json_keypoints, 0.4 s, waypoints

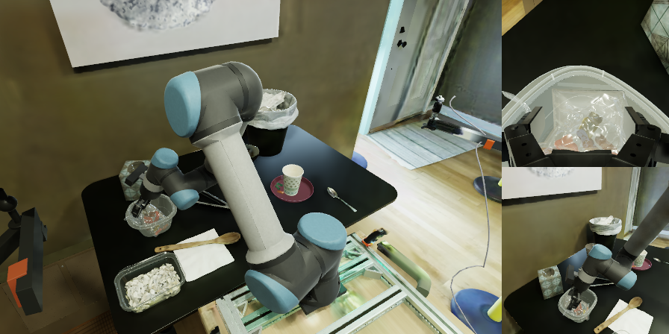R 547 356 85, 35 35 -87, 70 -71 0, 70. Camera -355 387 852, 72 -39 -58, -47 -88 1
{"arm": {"points": [504.9, 314.1, 189.4, 515.2, 388.1, 85.3, 578.4, 324.3, 85.0]}}

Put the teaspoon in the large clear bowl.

{"arm": {"points": [470.9, 220.2, 298.5, 495.7, 279.9, 194.4, 531.0, 244.4, 194.5]}}
